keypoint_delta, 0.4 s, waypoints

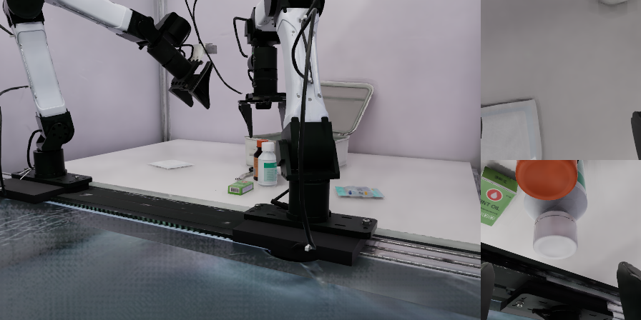R 64 107 913, 1 100 -6, 99 0 12, 70. L -115 50 1105, 63 63 45, 58 1 -82, 85. Camera 237, 0 19 98, 100 0 0

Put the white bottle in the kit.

R498502495506498490497499490 L503503504501502493498502502
